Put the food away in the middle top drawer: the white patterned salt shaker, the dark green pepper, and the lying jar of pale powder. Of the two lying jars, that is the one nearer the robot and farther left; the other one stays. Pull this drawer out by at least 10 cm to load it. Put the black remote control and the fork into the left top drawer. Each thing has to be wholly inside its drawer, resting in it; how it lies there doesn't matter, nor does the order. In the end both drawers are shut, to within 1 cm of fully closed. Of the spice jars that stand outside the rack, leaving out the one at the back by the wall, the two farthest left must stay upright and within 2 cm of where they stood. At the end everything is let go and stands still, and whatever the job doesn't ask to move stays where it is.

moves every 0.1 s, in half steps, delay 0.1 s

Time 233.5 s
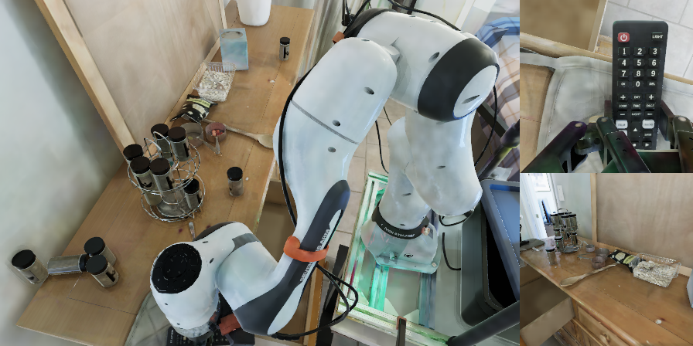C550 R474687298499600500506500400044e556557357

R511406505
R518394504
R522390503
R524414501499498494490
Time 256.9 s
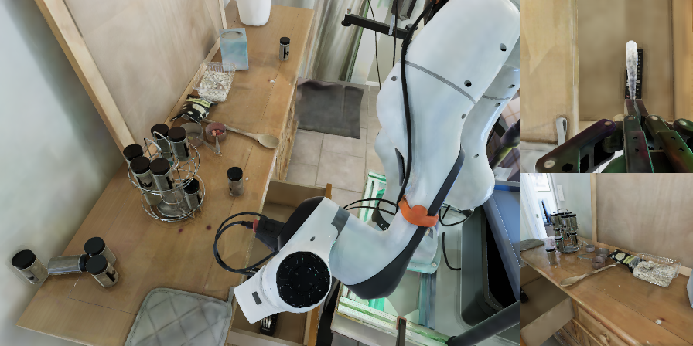C550 R511679326491593536595518476004e587547367

R505502489490508501496
R504502486490506499496
R506502487490504499496
R506502485490504499496
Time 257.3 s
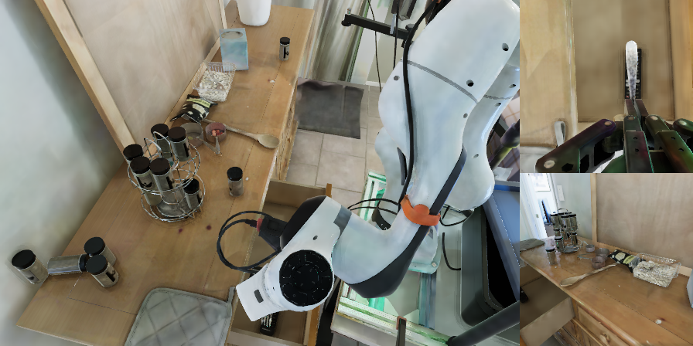C550 R511679326492593535595518474004e588546367

R505502489492502499496
R503500494
hold
hold
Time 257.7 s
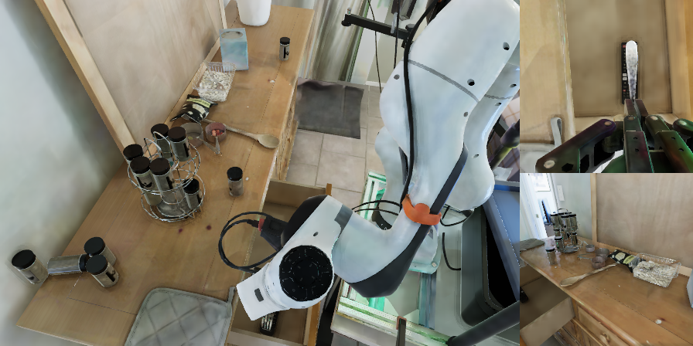C550 R512679325492594532594517472004e588546368

hold
hold
hold
hold
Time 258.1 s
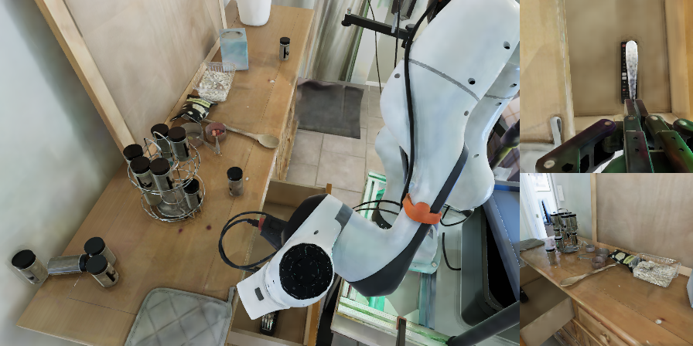C550 R512679325492594532595517472004e588546368

hold
R503528510502500502496
R505556523
R506576533503500504496
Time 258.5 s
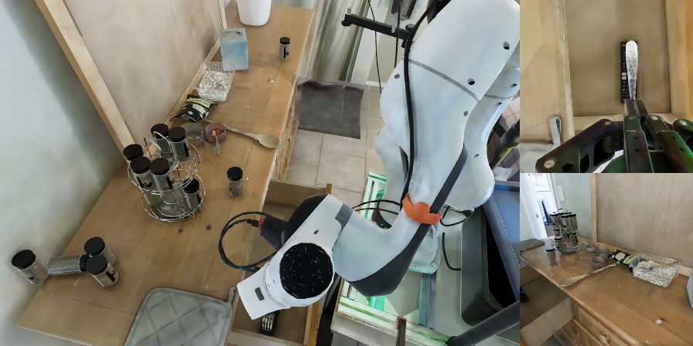C550 R513681325492595531595516473004e588546367

R503590541505498509496
R499598540507498511496
R497594538507498511496
R494596535505500511496
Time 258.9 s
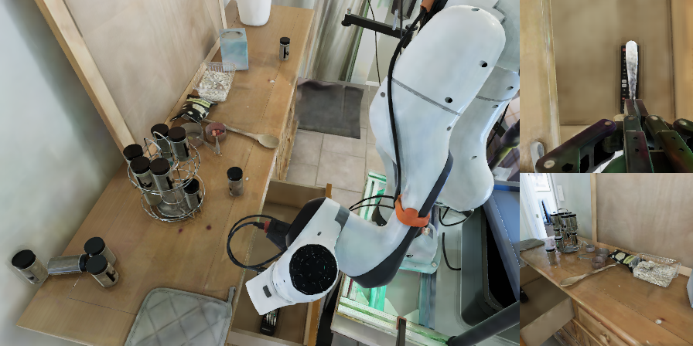C550 R514693331489594532595520475004e583547365

R488598533505498513496
R486592531505498513496
R484596530507498513496
R481600528506498515496
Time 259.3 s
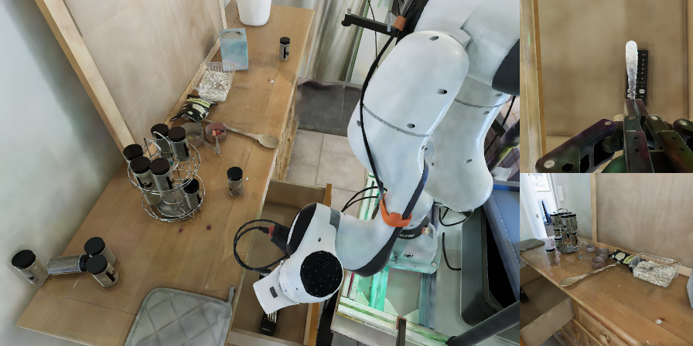C550 R514707336482593533594527477004e573551359

R479594526506498515496
R473598523506498517496
R467602522506498517496
R466594518506496517496
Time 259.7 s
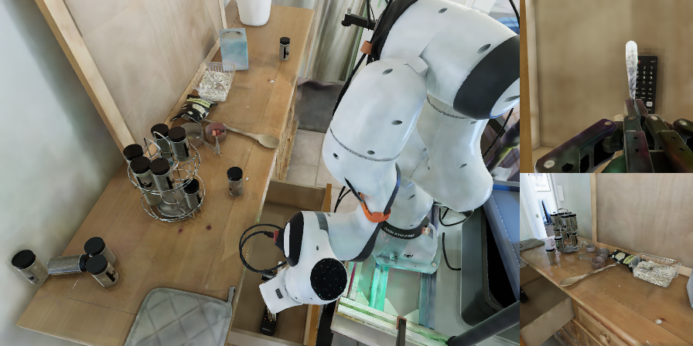C550 R513718341475591534592533479004e562556353

R460598517504496517496
R454602517502496516496
R454590515500496514496
R450594516501498512496
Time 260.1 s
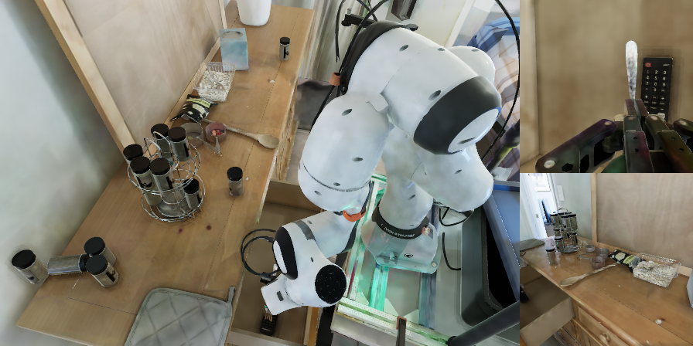C550 R510728343469589534590538480004e552563346

R445598518499498512496
R452582512499498512496
R454580515497498510496
R456576515497498508496
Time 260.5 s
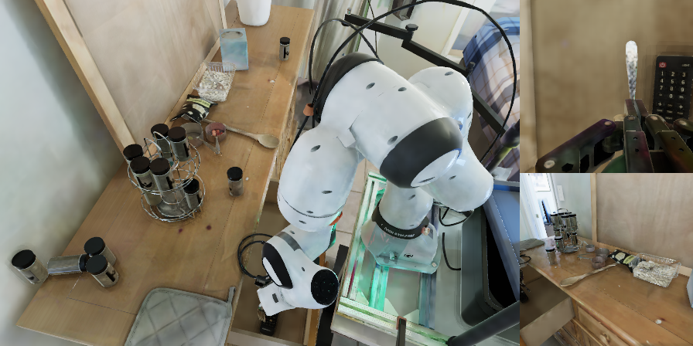C550 R506738345465588533588542480004e544572341

R458568515497498508496
R460564515497498508496
R466556512497498506496
R471550509497496506496
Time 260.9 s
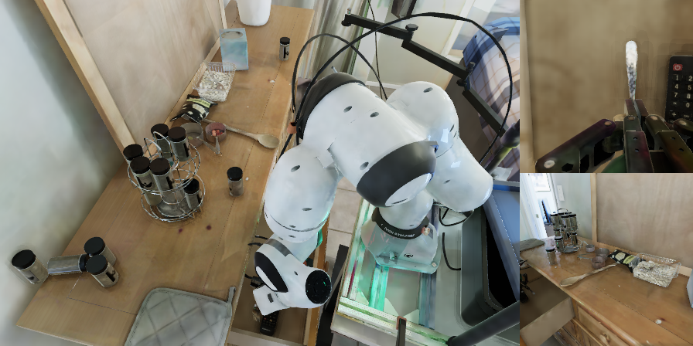C550 R502745347464588531588544480004e539578339

R475538505497496506496
R480530502499498506496
R484522502499498506515
R484518500499498506515
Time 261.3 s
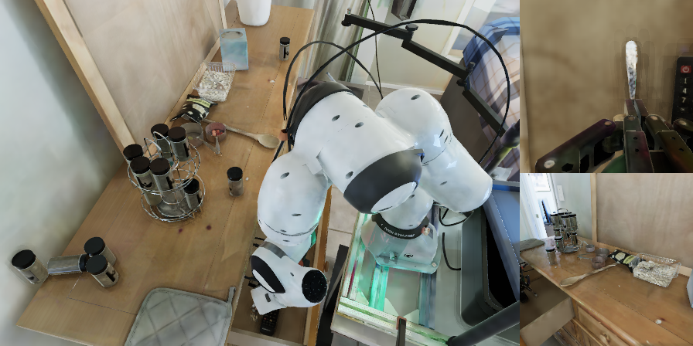C550 R501748347463588530587544479009e536581339

R486516502500498504515
R485514504502498504505
R487514507
R491510505
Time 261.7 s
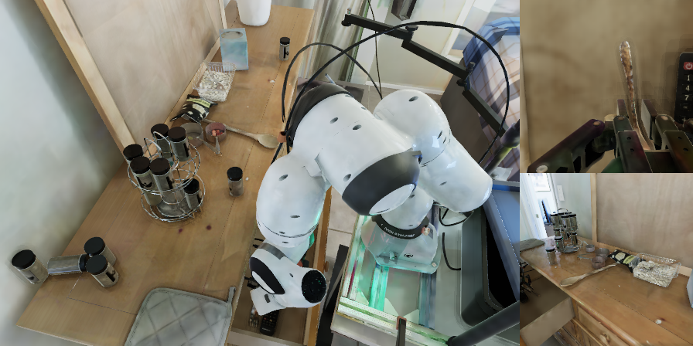C550 R500750347462588530587545479019e535583339

R493506505
R496502502
hold
R500496500
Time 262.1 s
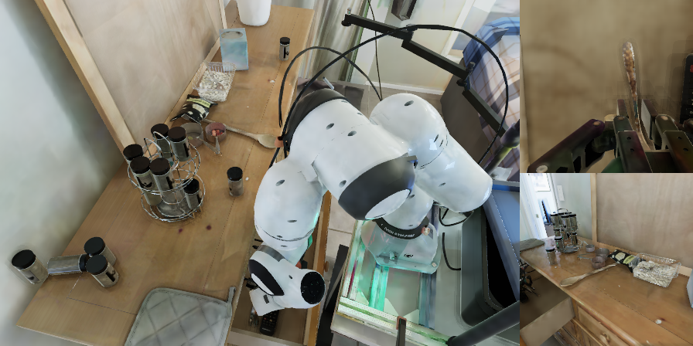C550 R499751348462587530587545480019e535583338

R502496500
R513472493502500498500
R524448489502500496500
R536426482505500495500
R545406479507500491500
R549394478507502491500
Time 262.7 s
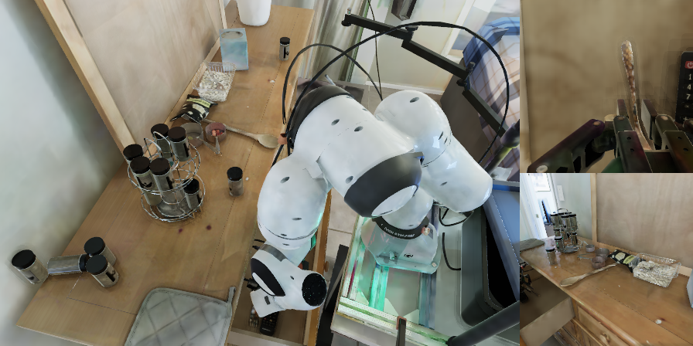C550 R501746346463587532587544480019e539579339

R551390480505502489500
R551384482504502486500
R548380484502502486500
R543372481500504482500
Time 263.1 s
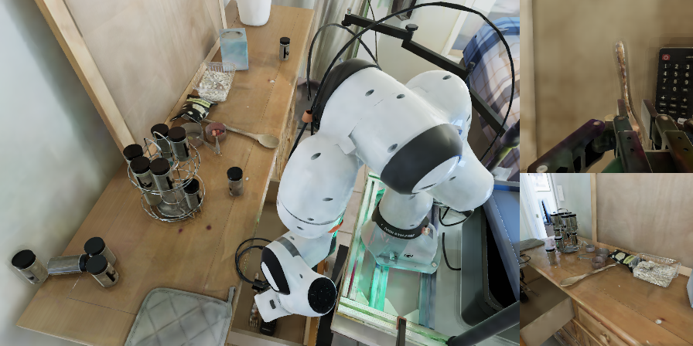C550 R506734342468588535589540480019e548568342

R541364477496504479500
R540360473494506479493
R540356473494506479493
R545370477492510483491
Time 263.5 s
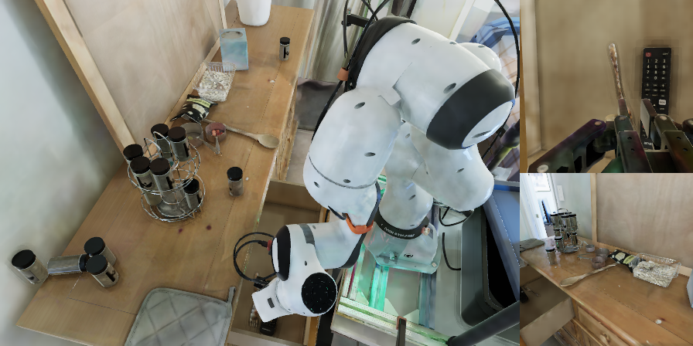C550 R510717337479591536592531476012e561557351

R549386480490514485500
R556416487487522490493
R556442491487524494495
R551462494488524499500
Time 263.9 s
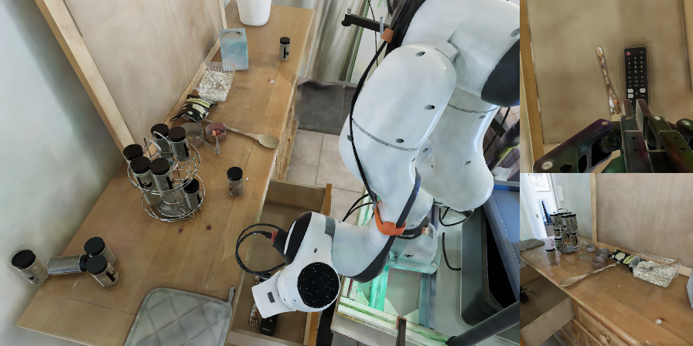C550 R516705333486593534590526466004e574550358

R547476494488522499495
R539482493490522501500
R533484492490520503500
R529486489490518503500
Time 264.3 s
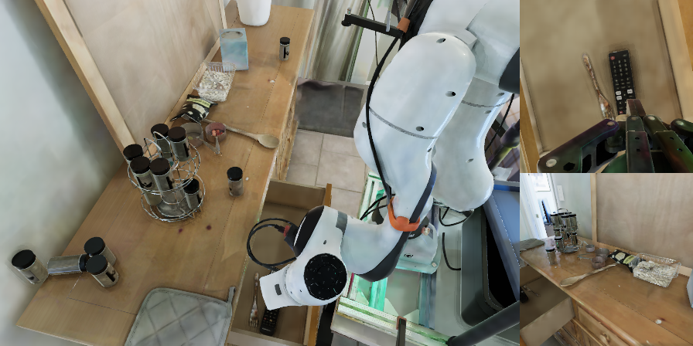C550 R521703334490594532586524456000e578548361

R530486487490518503500
R528486483490518503500
R524486483490514503500
R518486482490510503500
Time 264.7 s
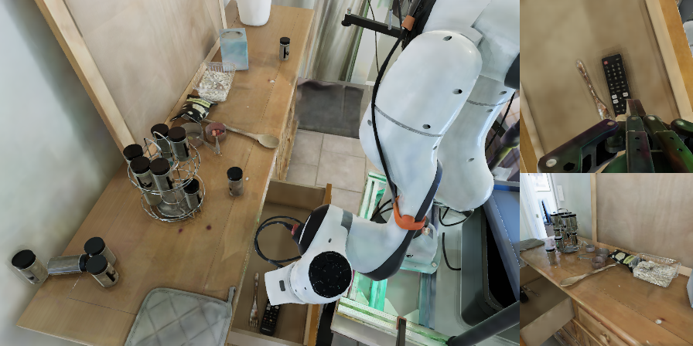C550 R524703334491594532583525450000e580548362

R512486483492506501500
R510488483492506501500
R508488483492504501500
R508488483492504501500
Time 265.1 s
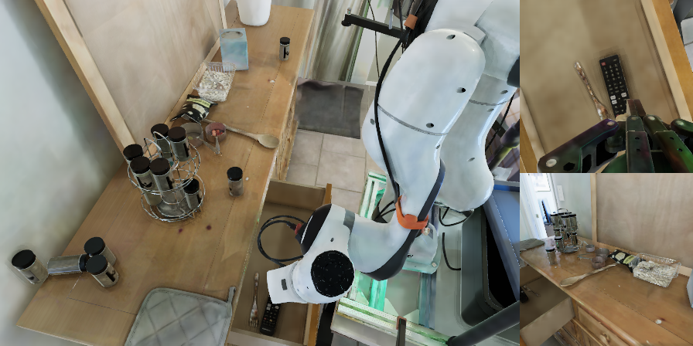C550 R525703333491595531582525448000e581548363

R508490487492502501500
R505492491
R502496496
hold
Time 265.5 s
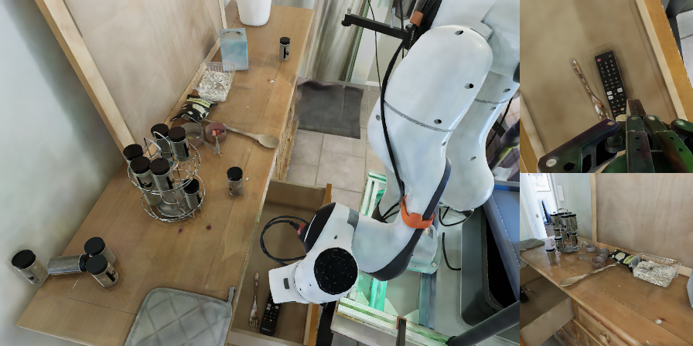C550 R526701332491595528581524446000e583547364

hold
hold
R498502502
R496502502
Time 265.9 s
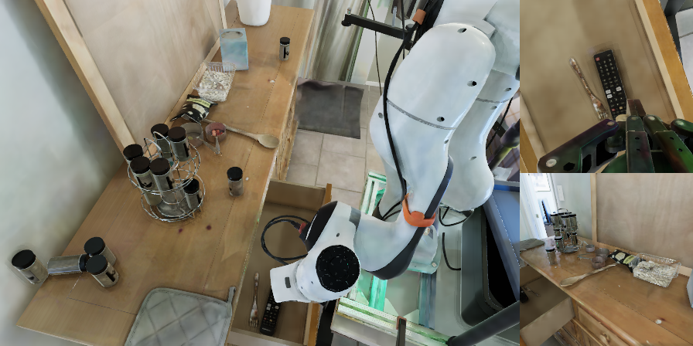C550 R526701331491596528581523447000e583547364

R496502502
R498502502
hold
hold
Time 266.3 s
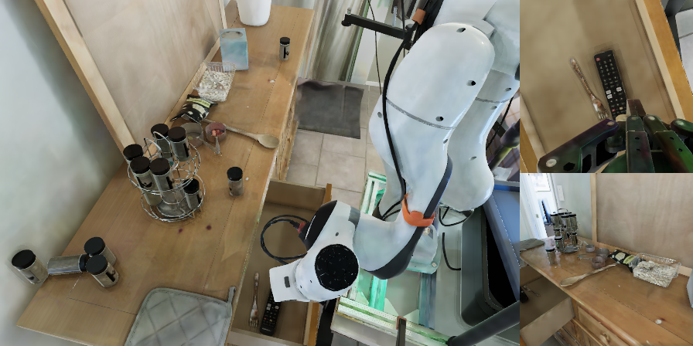C550 R526701332491596528581523446000e583547364

hold
R516508482498516502500
R534512466495530505500
R552518452493544509500
R563520443493548511500
R569522442491552511500
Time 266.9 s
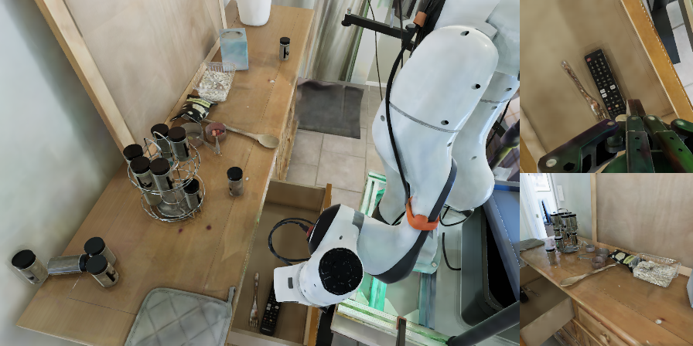C550 R530703327492596526571523433000e583547363

R567522442491554509500
R567522444491554509500
R565522443491554509500
R565524445493554509500
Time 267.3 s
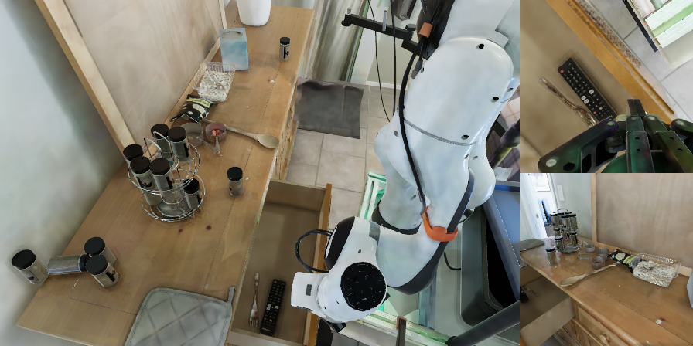C550 R541705317494598521547522415000e584548360

R565528447493552509500
R553540460493544507500
R542550471495536505500
R524568489498524504500
